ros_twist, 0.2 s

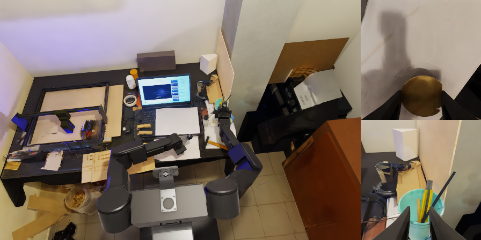R 648 -367 154, 96 -15 -24, -15 -99 1, 22. L 413 -63 39, 7 -14 -99, -89 -45 0, 46. Camera -161 -49 1335, 52 -3 -85, -9 -100 -3

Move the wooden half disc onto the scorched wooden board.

right_twist: {linear: {x: -0.066, y: 0.052, z: 0.025}, angular: {x: -0.04, y: 0.22, z: 0.18}}
right_gripper: {position: 0.033}
left_twist: {linear: {x: -0.033, y: 0.134, z: 0.048}, angular: {x: -0.01, y: 0.01, z: -0.02}}
left_gripper: {position: 0.040}
